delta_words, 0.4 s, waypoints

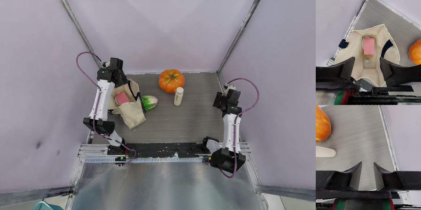R 402 751 442, 19 65 74, 97 1 -25, 39. L -291 641 523, -39 74 54, 84 5 54, 86. Camera 951, -2 87 50, 100 3 0

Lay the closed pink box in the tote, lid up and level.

R right 0 tipaway 0 open 1 L up 2 near 1 tipaway 1 open 1
